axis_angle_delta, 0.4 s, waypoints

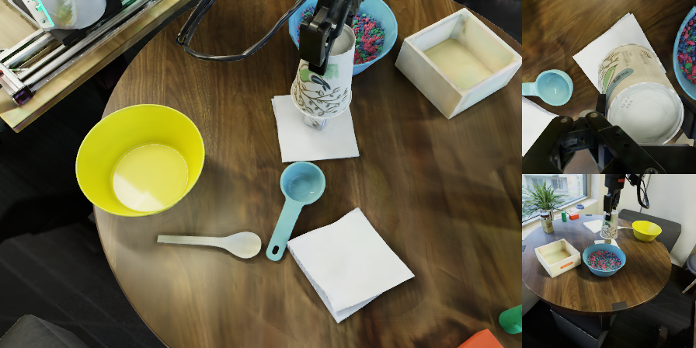R 675 28 170, 0 0 -100, -20 98 0, 65. Camera 881 -328 615, -30 33 -89, 74 67 0

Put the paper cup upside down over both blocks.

position: 0.5 0.0 -5.4; rotation: 0.25 0.08 0.97 1.0; gripper: 6.6
